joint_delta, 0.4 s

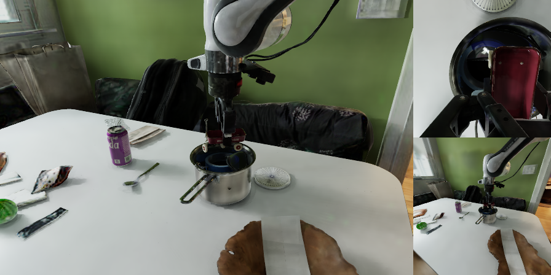R joints 5 37 8 -91 -6 129 -44, 685 139 156, 0 0 -100, -85 53 0, 50. Camera 228 560 458, 71 -56 -44, -63 -77 -4

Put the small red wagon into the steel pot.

R502510500496499514503461
